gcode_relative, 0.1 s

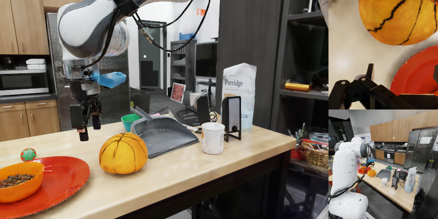R 561 324 102, -2 -3 -100, -73 68 0, 88. Camera -19 517 318, 76 -61 -24, -63 -78 -1

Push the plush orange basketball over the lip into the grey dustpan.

G91 G1 X-1.0 Y-3.0 Z-10.2
